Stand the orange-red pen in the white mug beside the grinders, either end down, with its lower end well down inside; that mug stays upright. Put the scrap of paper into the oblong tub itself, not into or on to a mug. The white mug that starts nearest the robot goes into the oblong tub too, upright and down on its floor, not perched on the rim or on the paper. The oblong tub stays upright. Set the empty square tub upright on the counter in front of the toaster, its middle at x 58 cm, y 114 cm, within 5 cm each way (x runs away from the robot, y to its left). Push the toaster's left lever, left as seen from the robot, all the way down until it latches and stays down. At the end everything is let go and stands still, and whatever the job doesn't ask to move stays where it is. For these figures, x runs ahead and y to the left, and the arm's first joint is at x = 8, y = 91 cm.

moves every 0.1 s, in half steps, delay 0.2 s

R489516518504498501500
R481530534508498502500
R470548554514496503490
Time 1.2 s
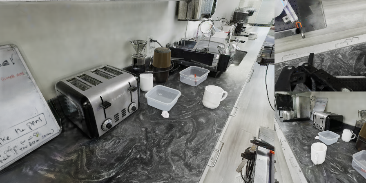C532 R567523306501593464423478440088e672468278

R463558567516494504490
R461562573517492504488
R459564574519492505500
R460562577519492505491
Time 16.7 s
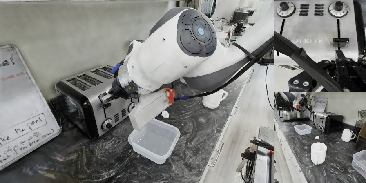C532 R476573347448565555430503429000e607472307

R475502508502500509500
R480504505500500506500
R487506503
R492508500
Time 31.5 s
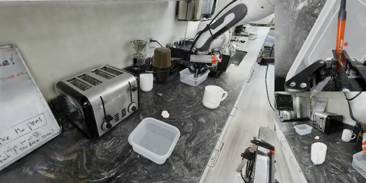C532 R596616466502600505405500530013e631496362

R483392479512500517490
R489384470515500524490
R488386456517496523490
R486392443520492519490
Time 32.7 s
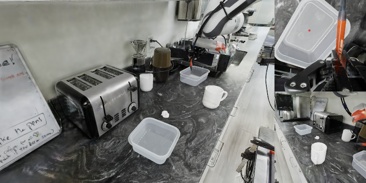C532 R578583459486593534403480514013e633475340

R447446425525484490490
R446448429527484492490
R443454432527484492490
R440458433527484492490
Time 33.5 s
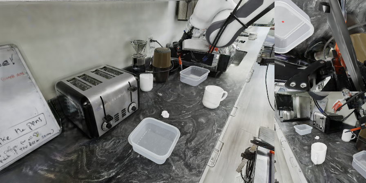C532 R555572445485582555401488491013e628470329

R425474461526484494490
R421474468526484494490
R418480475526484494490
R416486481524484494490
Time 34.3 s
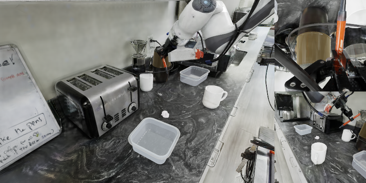C532 R530569434477568570405499470013e621471327

R450496504516494496490
R453496505516494496490
R460494502514496495490
R464494503513496497490
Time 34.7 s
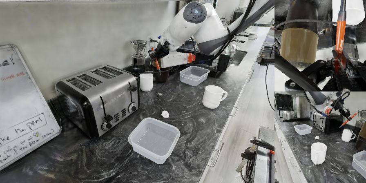C532 R521570433475563573406503465013e616474329

R470494503511496497490
R475492502511498499490
R479492503511498499490
R479492503509498498490
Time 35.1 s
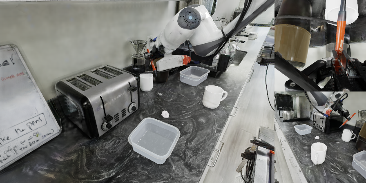C532 R517571433474561575407506463013e614476329

R479492501509498498490
R481492501509498498490
R485490502509500498490
R491488502506502500490
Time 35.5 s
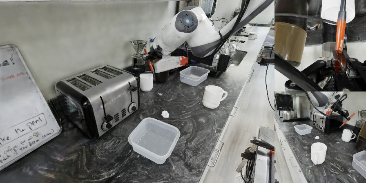C532 R514572433473559576408508461013e612477330

R495488503
R498488501
R498488501
R500488500
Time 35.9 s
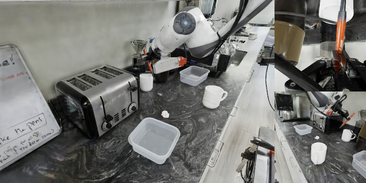C532 R513572433473559576408508461013e611477330

R498490500
R500492498
R502494499
R502496499
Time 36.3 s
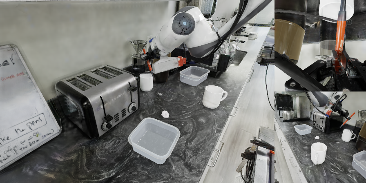C532 R513571433474558577408508462013e611477330

R504496499
R504496499
R504496499
R502496499
R502496499
R503498497
hold
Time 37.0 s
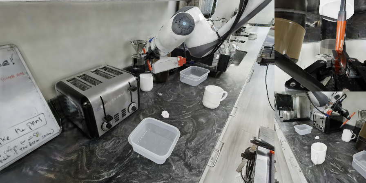C532 R513571434474557578408509463013e611477330

R503500497
R503502497
R503502497
R503502497
R503502497
R503502497
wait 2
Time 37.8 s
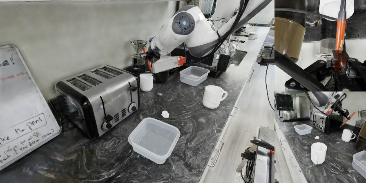C532 R513570433474557578408509463013e611477329

hold
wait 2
R492498506512496501490
R487494511526494504490
R479492517538492505490
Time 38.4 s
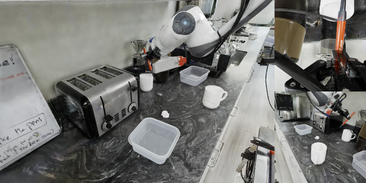C532 R513570433473557578408509462013e611477329

R474494520544492507490
R468496521545492509490
R466500522547492510490
R467522523541494508490
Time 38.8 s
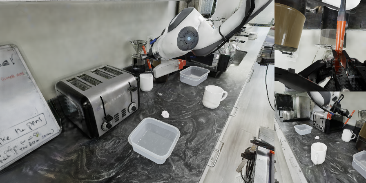C532 R511567436467535588410516460013e608478328

R469542523535494509490
R476566521517496506490
R481580518505498503490
R486582515497500503490
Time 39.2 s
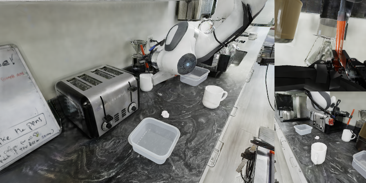C532 R509571437464519591410519460013e604481330

R485572517495500503490
R483560516
R483552516495500503490
R483546516
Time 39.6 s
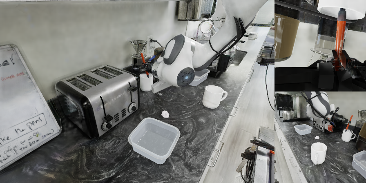C532 R509580437464521591410518460013e601484332

R485542517495500503490
R485534517
R485532517
R487532517496500501490
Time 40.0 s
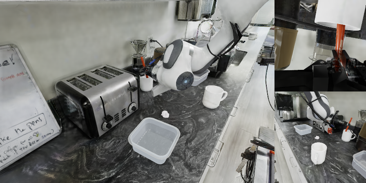C532 R509584437464522591410517460013e599486333

R490534516
R490538516494500500490
R490536516
R488530516
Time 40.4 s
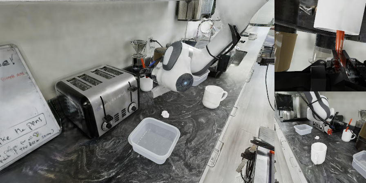C532 R509586437464523590410517460013e599487333

R488526516
R486522515496500501516
R486520515496498501516
R486520513496498501516
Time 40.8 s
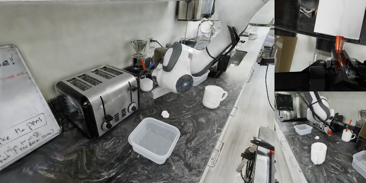C532 R509587438464524590410517460013e598488334

R489516510496498501508
R493510504
R496504499
R497498495
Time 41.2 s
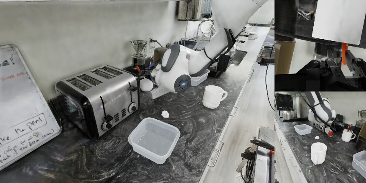C532 R508590440464525590410515459029e598490336

R499496496
R503496497
R505496497
R505496497
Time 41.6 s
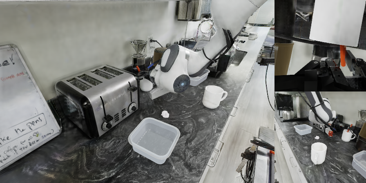C532 R507590440463525590410515459029e598490337

R505496497
R505496497
R505496497
R505496497
R505496497
R505496497
R505496497
R505498497
R504498499
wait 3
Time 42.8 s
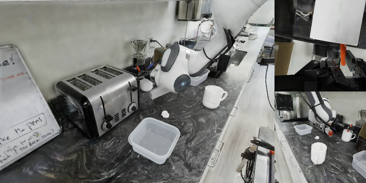C532 R508590439463525590410515459029e598490336

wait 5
R505490481
R514478462
R522468437498502500500
R528460420496502499500
R535466410484504496508
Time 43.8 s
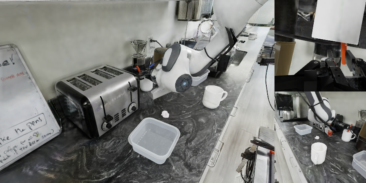C532 R509589437463526589410515458029e600487334

R540478405475508494508
R542492407464508489515
R541502411458508485510
R538510415454508484516
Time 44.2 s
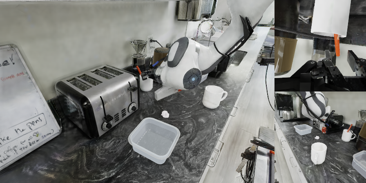C532 R513586424465537586410512458040e605480329

R537518419452508484509
R536524422452506484515
R537528425452506484508
R537532427452506484506
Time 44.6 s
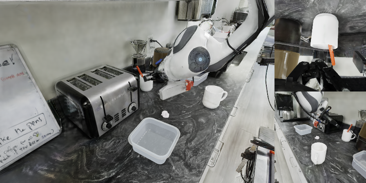C532 R518589411471559575409507459058e611475324

R535534428452506484500
R535536426452504484500
R533540426452504484500
R534542424451504483500
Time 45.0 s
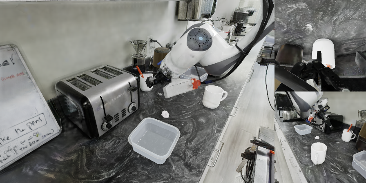C532 R522594400478578559408503461064e614472323

R534544424451504483500
R526532445464502487500
R529530452470500486500
R530530456472502487500
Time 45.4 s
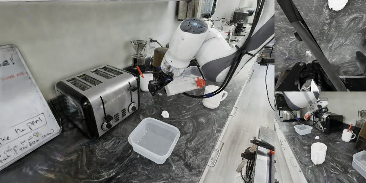C532 R525599389483591539407499463064e616471323

R528530455470502486500
R524524461474502487500
R521522466478502488500
R518520469480500489500
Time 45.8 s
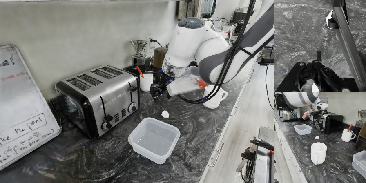C532 R528603384487595528407497465064e617471323

R516520471482500489500
R513520472482500491500
R513520472484500492500
R513520472482500491500
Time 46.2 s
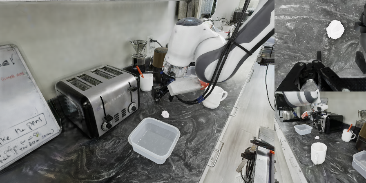C532 R529604381489597522406497465064e618471323

R511520474484500492500
R507518479485500492500
R504516483489500493500
R503514486491500494500
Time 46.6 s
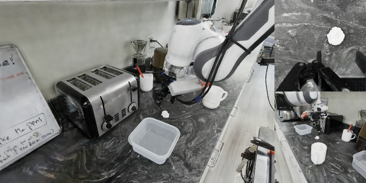C532 R531605379491598518406497466064e618471324

R501514486491500496500
R501514488491500496500
R501512488491500496500
R500512490493498496500
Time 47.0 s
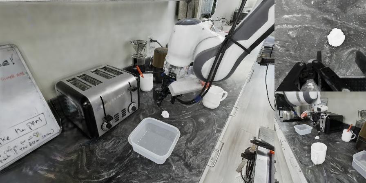C532 R531606378492598516406498467064e618471324

R497508495495498497500
R496504501
R493500504
R495498505
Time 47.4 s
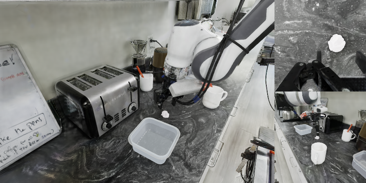C532 R532607377493599514406498466064e618472324

R495498503
hold
hold
hold
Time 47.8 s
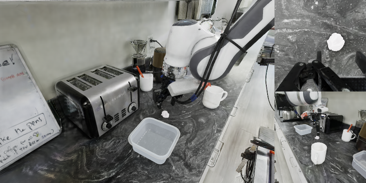C532 R531607377493599513406498466064e617472325

hold
R500506498496500499500
R501512496493500496500
R500514498493500496500
R498518500491500496500
R496520499489500495500
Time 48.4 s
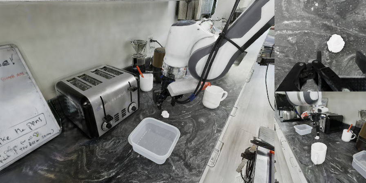C532 R531608377495599511406499466064e617473326

R496518499491500496500
R496518501491500496500
R496520499491500496500
R496518499491500496500
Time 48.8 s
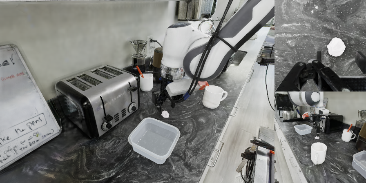C532 R531611376498600506406500466064e615474329

R498518501492500498500
R498518501494500499500
R498516501
R498518501496500499500
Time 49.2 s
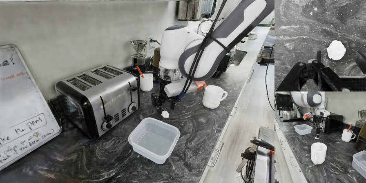C532 R531613376499600502406500466064e614476331

R498518501
R500518502
R500518502
R499520504
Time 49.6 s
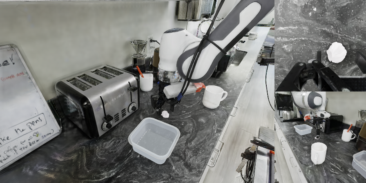C532 R531616375500600500406500466064e613477332

R499518504
R499518506
R498518508
R498516510
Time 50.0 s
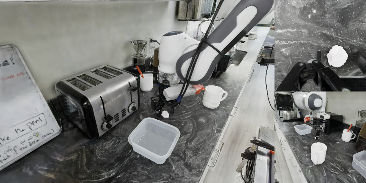C532 R531618375500600499406500466064e612478334

R498516510
R497516512
R497518512
R500500500500500500500
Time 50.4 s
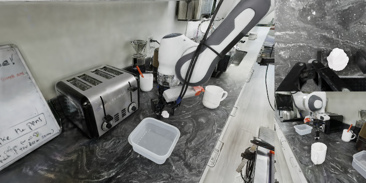C532 R531619374501600498406500466064e612479334

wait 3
R500496500
R500494500
R500494500500500500460
R500494500500500500460
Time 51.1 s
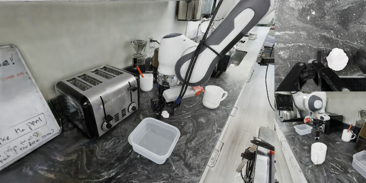C532 R531619374500600498406500466063e612479334

R502494500500500500460
R503498497500500500460
R505502495500500500460
R505504495500500500465
